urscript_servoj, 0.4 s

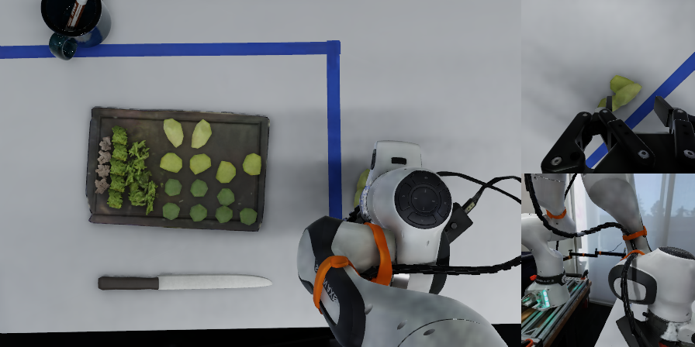R joints -37 28 8 -136 -12 164 -49, 439 -223 56, 0 1 -100, -51 86 1, 60. Camera 450 -32 1117, 7 -1 -100, -15 -99 0
servoj([-0.6403, 0.4868, 0.1323, -2.3732, -0.2171, 2.8637, -0.8534])
rq_move(84)

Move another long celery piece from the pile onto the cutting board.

servoj([-0.6348, 0.5582, 0.1128, -2.3561, -0.2574, 2.9179, -0.8619])
